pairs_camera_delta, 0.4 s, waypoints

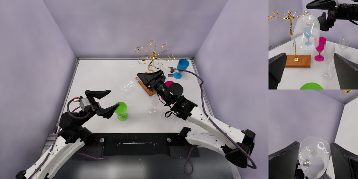R 39 -65 609, -58 -74 35, 28 23 93, 56. L -110 44 586, 78 -63 -3, 55 71 -44, 85. Camera 853, 0 -51 -86

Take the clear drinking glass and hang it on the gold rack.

R: position x=-9 y=-24 z=+14 rotation rx=+20.7 ry=+28.4 rz=-19.6 grip=-15 | L: position x=+1 y=+3 z=+9 rotation rx=-0.9 ry=-0.4 rz=+0.6 grip=+1
